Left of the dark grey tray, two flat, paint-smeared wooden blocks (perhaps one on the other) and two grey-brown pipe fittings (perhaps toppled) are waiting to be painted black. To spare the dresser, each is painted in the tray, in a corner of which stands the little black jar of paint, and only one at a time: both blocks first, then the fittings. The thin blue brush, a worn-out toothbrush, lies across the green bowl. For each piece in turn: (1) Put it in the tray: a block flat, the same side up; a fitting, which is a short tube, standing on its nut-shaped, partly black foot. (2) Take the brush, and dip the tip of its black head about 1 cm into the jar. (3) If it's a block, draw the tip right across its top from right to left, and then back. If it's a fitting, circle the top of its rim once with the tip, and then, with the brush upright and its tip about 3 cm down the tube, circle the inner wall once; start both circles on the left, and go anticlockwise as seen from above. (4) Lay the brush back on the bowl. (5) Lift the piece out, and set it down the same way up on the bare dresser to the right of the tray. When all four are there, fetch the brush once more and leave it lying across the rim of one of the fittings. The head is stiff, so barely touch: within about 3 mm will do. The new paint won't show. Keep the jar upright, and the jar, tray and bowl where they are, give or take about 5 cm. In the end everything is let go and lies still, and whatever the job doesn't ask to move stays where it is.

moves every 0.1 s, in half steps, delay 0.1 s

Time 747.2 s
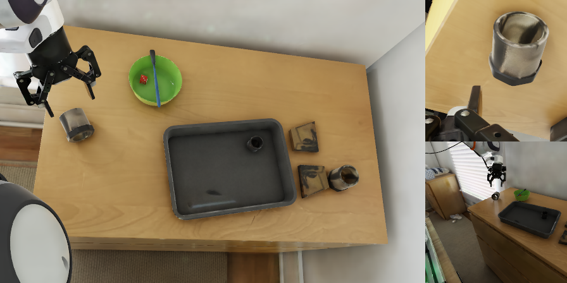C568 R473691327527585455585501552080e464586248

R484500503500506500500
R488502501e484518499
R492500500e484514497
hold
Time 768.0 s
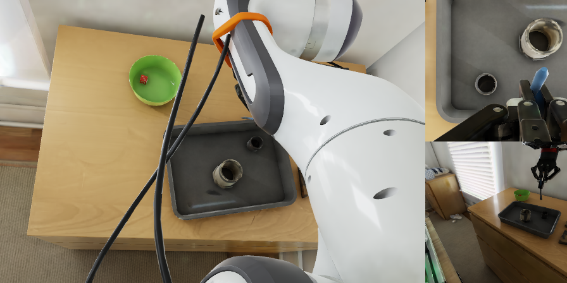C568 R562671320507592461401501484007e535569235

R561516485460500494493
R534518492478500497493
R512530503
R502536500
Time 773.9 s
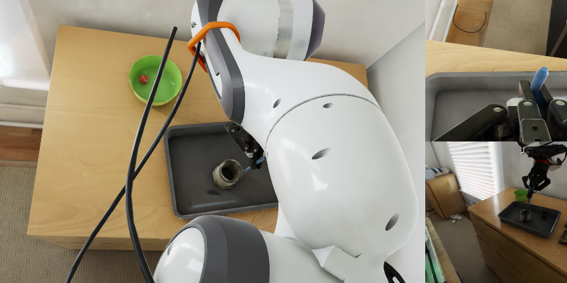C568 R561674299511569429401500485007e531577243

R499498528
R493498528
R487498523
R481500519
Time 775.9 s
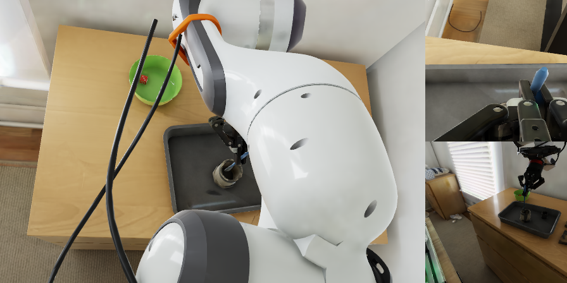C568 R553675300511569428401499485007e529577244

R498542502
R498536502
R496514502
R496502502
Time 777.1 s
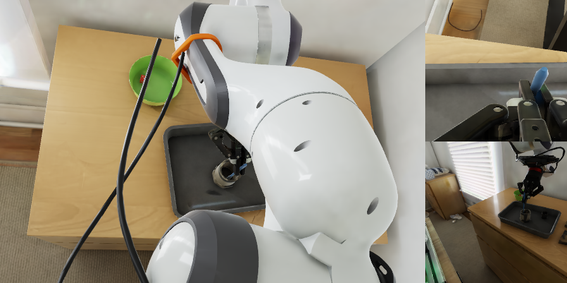C568 R555682297511569428401500485007e530577244

R517500513
R513500517
R507500520
R505498520
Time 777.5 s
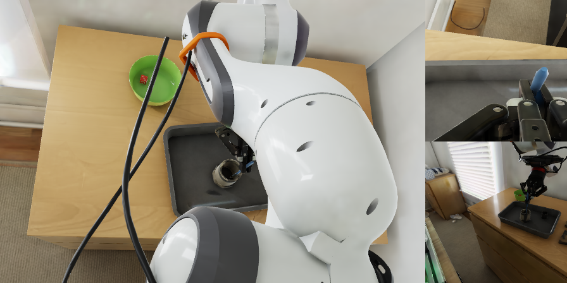C568 R558682299511569429401500485007e531579245

R501500520
R499500518
R493500518
R489498515
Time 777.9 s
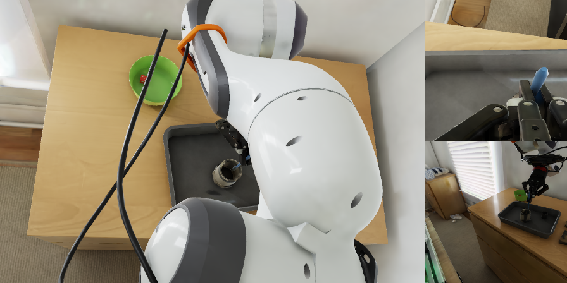C568 R558682302511569429401500485007e530583247

R485498511
R482500507
R480500497
R480500491
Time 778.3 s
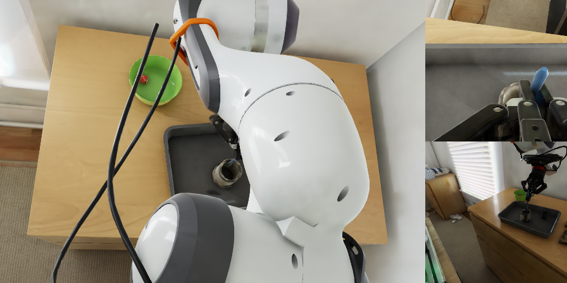C568 R555682304511569429401500484007e528584248

R487500483
R491500482
R497500480
R499500480
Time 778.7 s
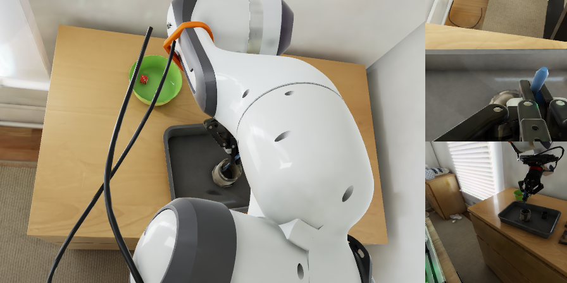C568 R552682301511569428401500484007e528581247

R506494494
R514490505
R516460509
R516436503
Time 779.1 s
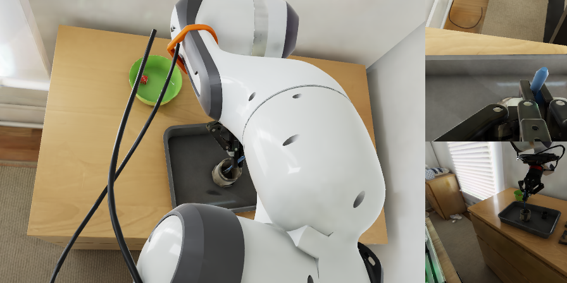C568 R554680300511569429401500485007e529579245

R508452500
R500484500
R498512498
R502506500
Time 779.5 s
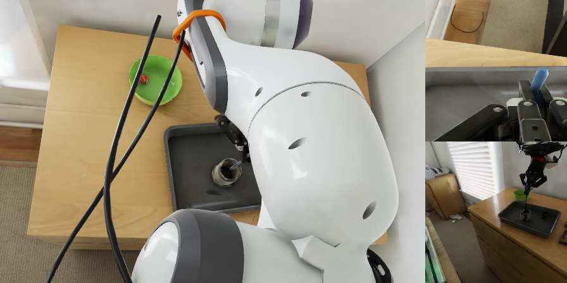C568 R555673300511569428401499485007e528576244

R502496502
hold
hold
hold
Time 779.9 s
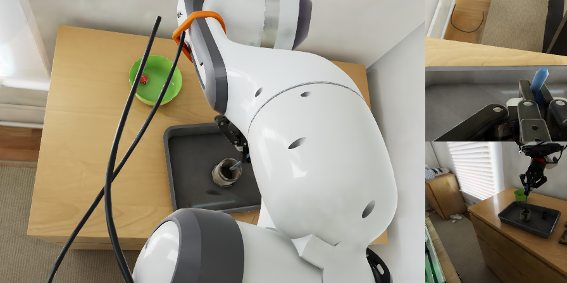C568 R555673301511569428401500485007e528576244

hold
R496490506516500503493
R493480510532500504493
R483478513542502506493
R473490515540500506493
R460518534538500506493
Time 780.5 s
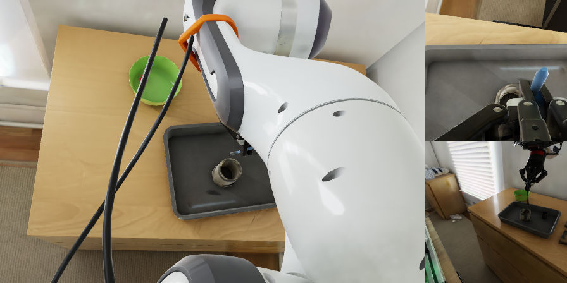C568 R554669304509583445401500485007e528564235

R456522540538500506493
R456520544540500506493
R456518544540502506493
R452522546540502506493
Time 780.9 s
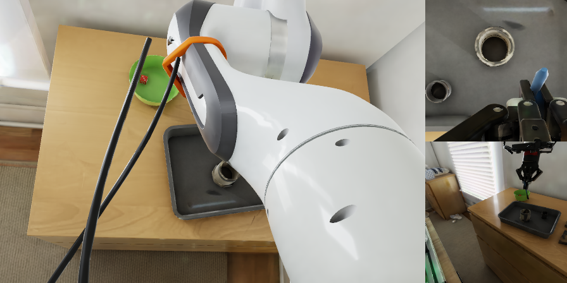C568 R546672313506594467401500484007e526556228

R452522546540500508493
R456522544540500506493
R458522544540500506493
R456524546538502506493
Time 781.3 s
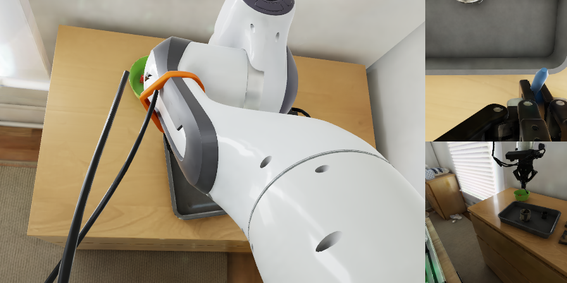C568 R535677325500600499401500484007e525552223

R454524546538502508493
R458528544538500506493
R458530544538500506493
R460534544538502506493
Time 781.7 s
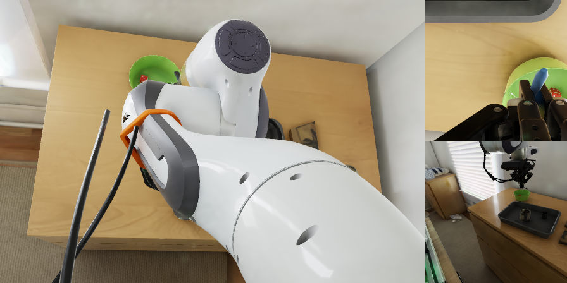C568 R526682335496596526401500484007e525553224

R460532548538502506493
R466536542536500504493
R470536537534500504493
R485522521522502503493
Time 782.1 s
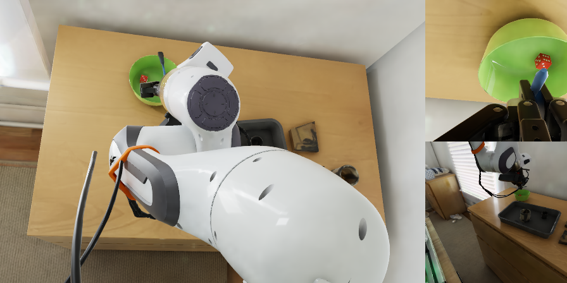C568 R518688343492588548401500484007e526559231

R493522512520502503493
R499522510520502501493
R493532510522500503493
R494526506514500503493
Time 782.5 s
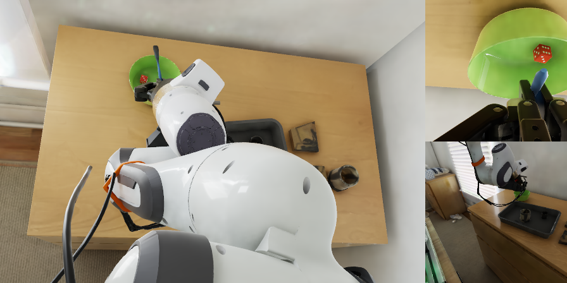C568 R514694347490577562401500484007e523567240

R506510506508502500493
R506508502
R500514502
R502516502504500500493
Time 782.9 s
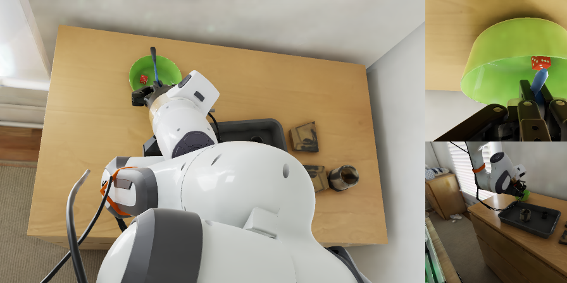C568 R514698348489574566401499485007e523572244

R506512502
R504508500
R504504500
R504502502
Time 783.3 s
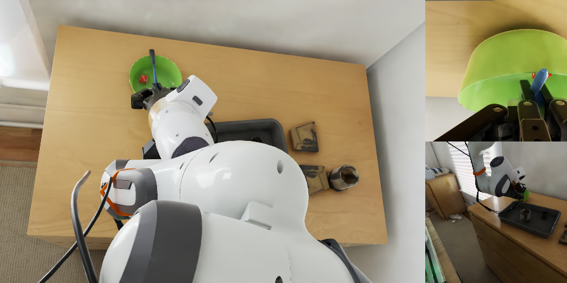C568 R514700348489573567401499484007e523575245

R502506498502500498514
R502504500502500498514e512504499
R504500500500502500514e512502497
R504498498500502500505
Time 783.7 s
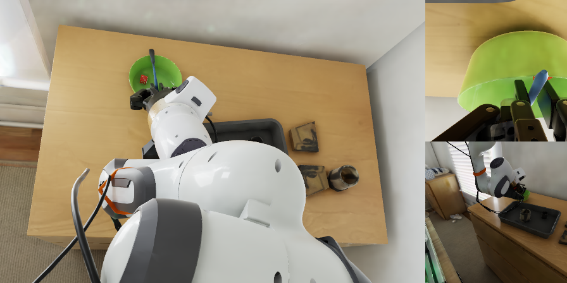C568 R513701349489573568401500484018e523575246

R506498496
hold
hold
R504498500
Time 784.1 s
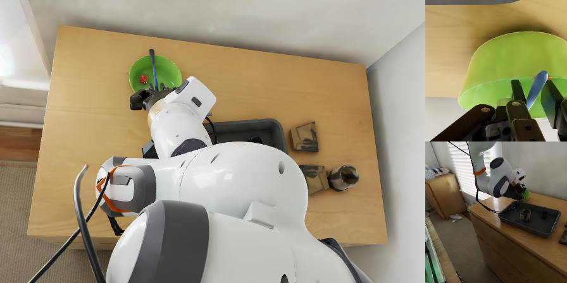C568 R514701348489573568401500485021e524576245

hold
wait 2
R504478496498500500500
R506454492496500500500
R517450479490500499540
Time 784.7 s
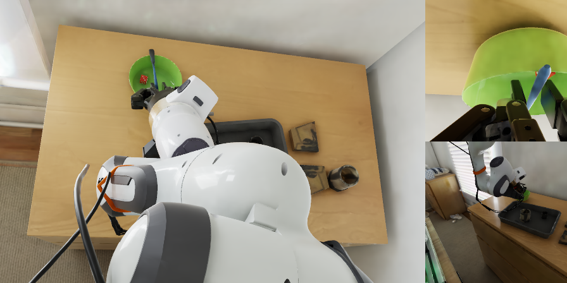C568 R515698348490573568401500485021e524573244

R524466469486500499540
R534486460482498497540
R538494454480498497540
R543494450476500497536
